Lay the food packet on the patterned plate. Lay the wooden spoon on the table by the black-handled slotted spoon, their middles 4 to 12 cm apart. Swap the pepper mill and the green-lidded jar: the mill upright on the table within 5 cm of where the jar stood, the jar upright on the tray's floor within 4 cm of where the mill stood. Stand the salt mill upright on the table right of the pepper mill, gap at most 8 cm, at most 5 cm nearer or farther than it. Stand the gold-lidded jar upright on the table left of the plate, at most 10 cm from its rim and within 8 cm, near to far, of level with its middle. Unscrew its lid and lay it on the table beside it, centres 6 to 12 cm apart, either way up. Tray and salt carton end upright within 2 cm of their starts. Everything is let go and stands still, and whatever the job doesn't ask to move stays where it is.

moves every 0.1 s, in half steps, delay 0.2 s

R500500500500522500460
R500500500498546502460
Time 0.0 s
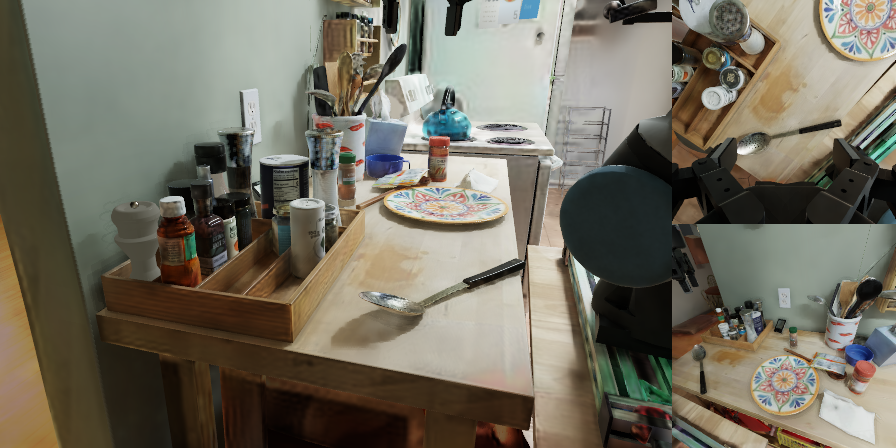C519 R529493419497600503594502534085

R500500500498564502460
R500500500498564502460
R500502500498540500474
R500502500500516500485
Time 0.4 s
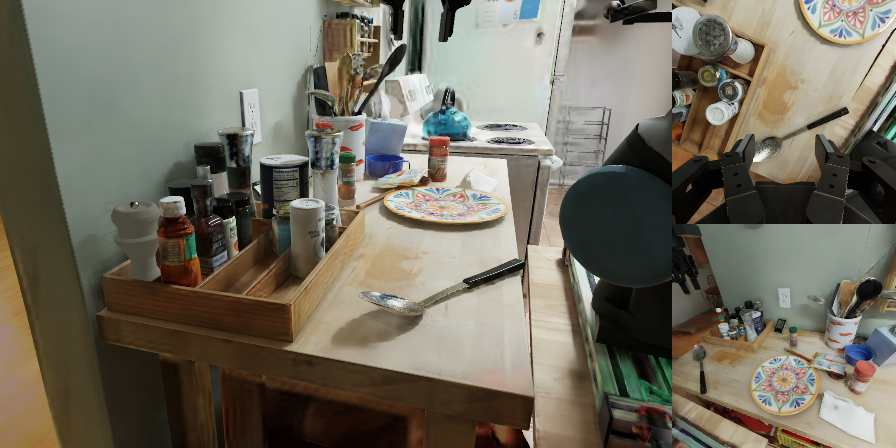C519 R529493419497600503600503501044

hold
hold
hold
hold
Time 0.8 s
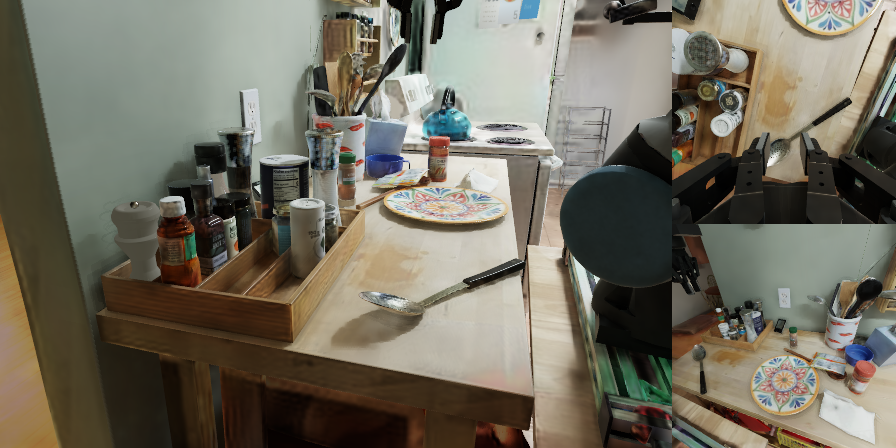C519 R529493419497600503600503494028

hold
R498504504
R487514522498502504500
R475526549498506510500
R464542581496510516500
R459554609496514518500
R461568635497516522500
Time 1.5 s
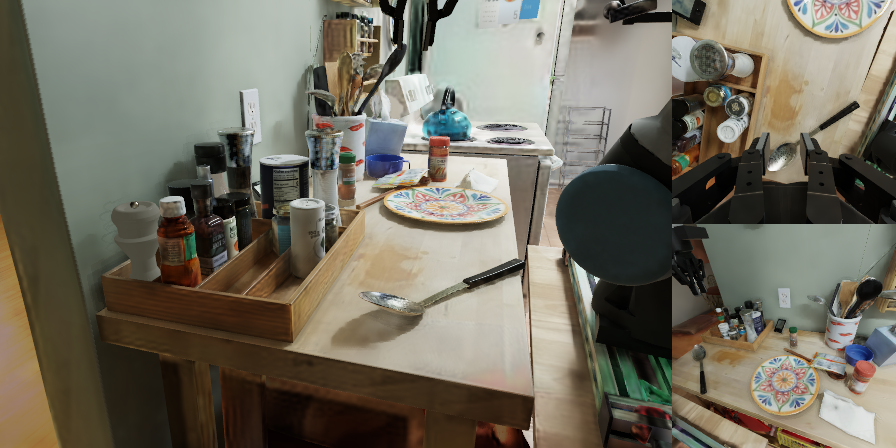C519 R524498429490599502599510490028

R468578655499518526500
R482586670501518530500
R497592680501520532500
R517598686505520532500
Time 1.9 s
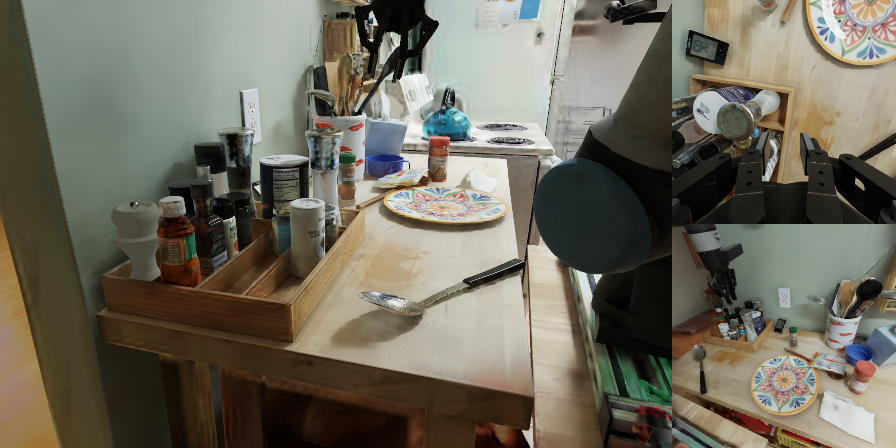C519 R518509453476597503595524481028

R539602685509522532500
R562600678511520532500
R582598664513520532500
R596594648517518530500
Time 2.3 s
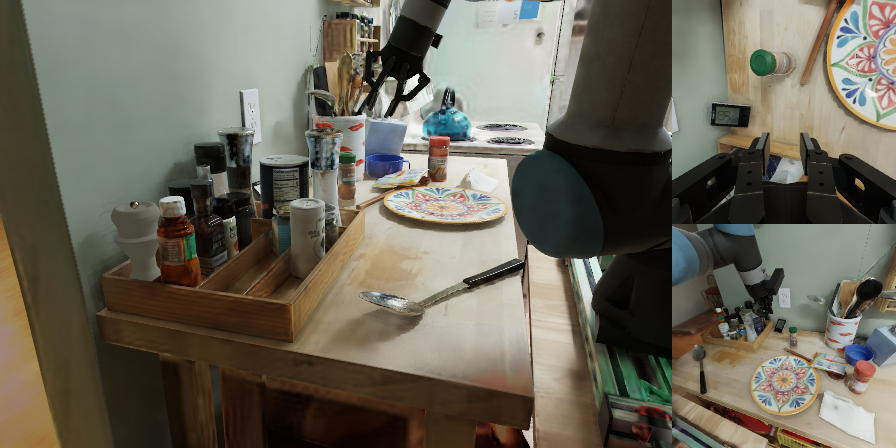C519 R524527487457590513585544471028

R605588629519520526500
R609580609519518522500
R608570587519516520500
R602560567520514518500
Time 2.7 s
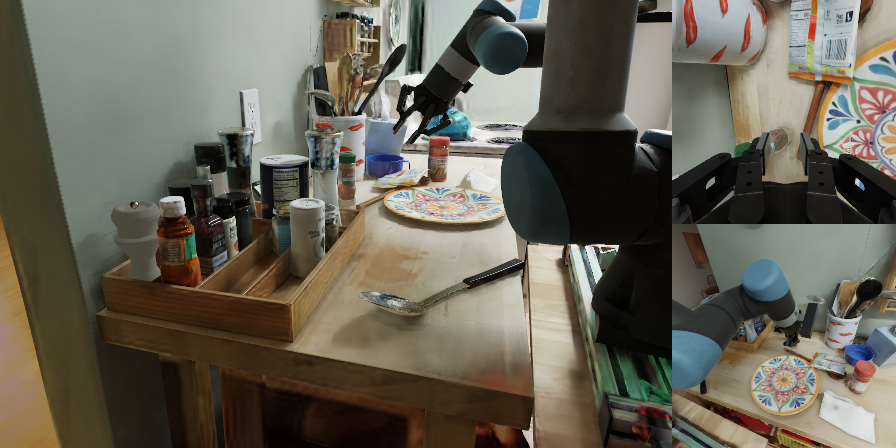C519 R544544514444577530570564468028

R591550548518512514500
R577540534514510510500
R557528521510508508500
R538518513506506506500
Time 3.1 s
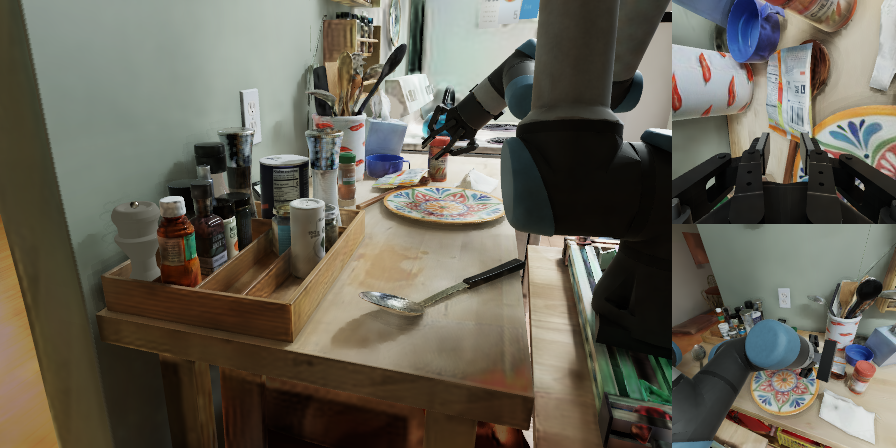C519 R558552522440569541563572471028

R518508504
R506504500
hold
hold
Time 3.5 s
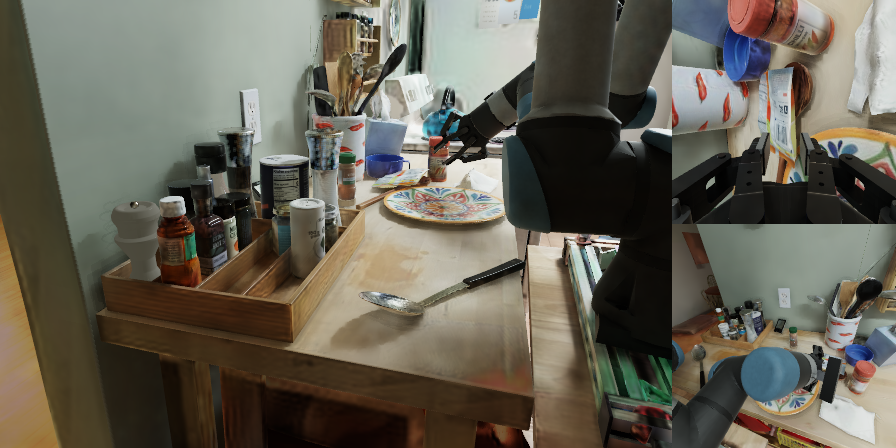C519 R563554524439566545560575471028

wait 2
R488518514
R457552541
R424586560502502502500
R425584550
R455546525
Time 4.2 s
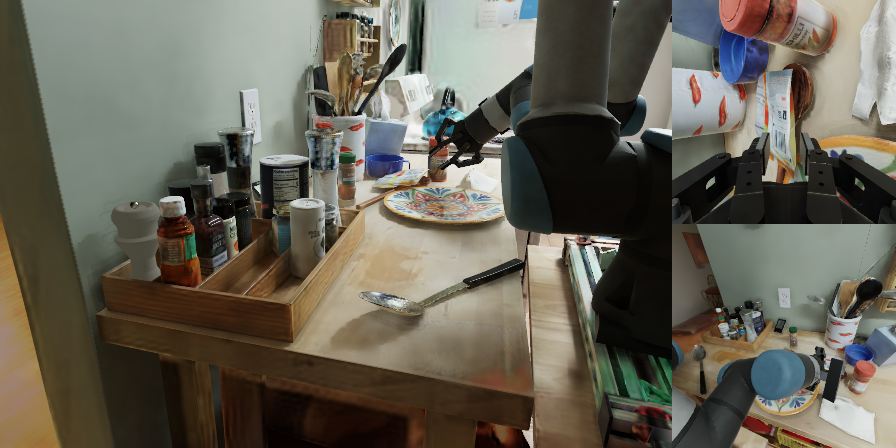C519 R554564531439565545559575471028

R486512508
hold
hold
hold
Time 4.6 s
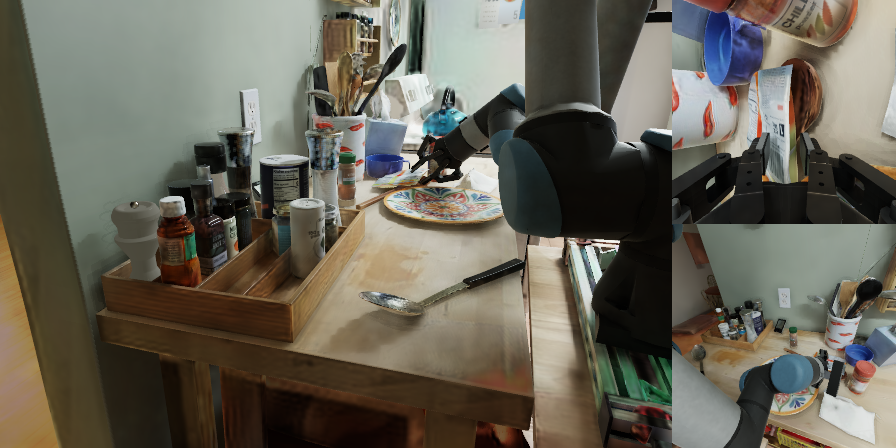C519 R551568533439565546559575471028

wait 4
R500500500500500502472
R500498500500500502472
R500498500500500500472
R500500500500500500484
R500500500500500500485
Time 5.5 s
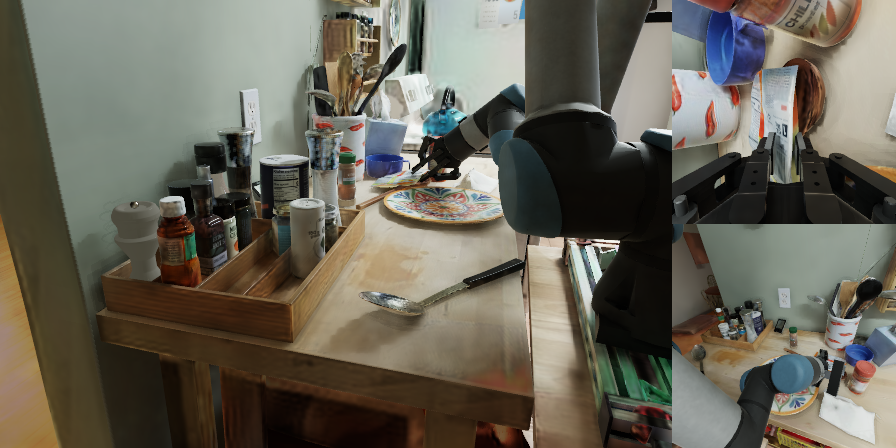C519 R551568533439565546559576471015

R500498500500500500486
R502498500500500500487
hold
hold
